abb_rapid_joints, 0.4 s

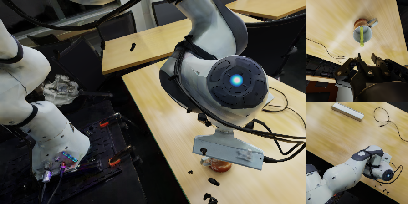R joints -39 20 4 -127 49 142 -120, 508 -251 201, 36 34 -87, -68 73 0, 44. Camera 240 -487 628, 20 72 -66, 89 -41 -18
MoveAbsJ [-38.7,20.2,4.3,-126.7,48.8,142.3,-119.7], vmax, fine, tool0;
g_MoveTo 44.2;

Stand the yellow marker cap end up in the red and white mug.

MoveAbsJ [-38.7,20.6,4.3,-126.1,48.8,142.2,-119.7], vmax, fine, tool0;
g_MoveTo 44.1;
